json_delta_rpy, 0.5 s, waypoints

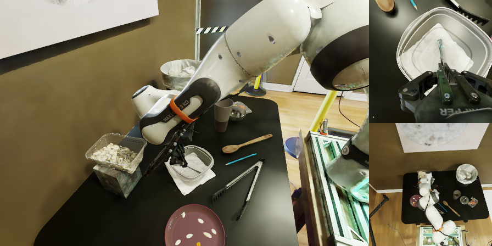R 565 122 63, -36 -10 -93, -25 97 -1, 8. Camera 364 560 628, 33 -73 -60, -92 -39 -3

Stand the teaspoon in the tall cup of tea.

{"arm": {"position": {"x": -12.8, "y": -13.2, "z": 97.8}, "rotation": {"roll": 0.4, "pitch": -2.9, "yaw": -2.2}, "grip": 0.00}}
